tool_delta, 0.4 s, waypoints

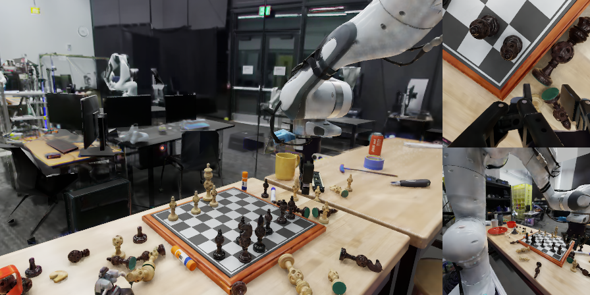R 261 313 775, 1 100 -8, 19 8 98, 34. Camera 412, 1 24 97, 100 -3 0

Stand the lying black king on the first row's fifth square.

R510534502521514547509
